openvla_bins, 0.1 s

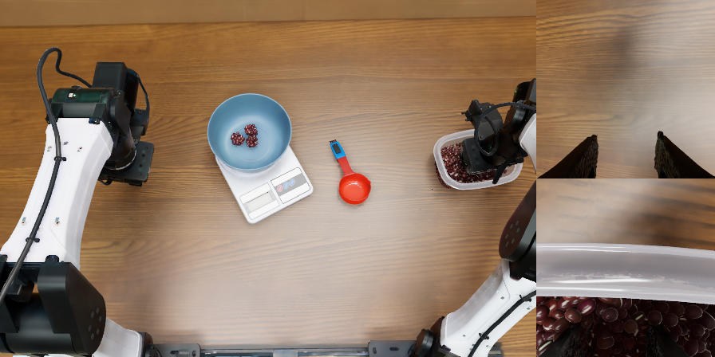R 418 -38 929, -4 17 98, 98 -20 7, 30. L -254 -7 789, -19 32 93, 98 16 14, 33. Camera 904, -2 -34 -94

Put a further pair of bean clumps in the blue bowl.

129 126 126 130 129 127 84 128 128 128 128 128 128 91
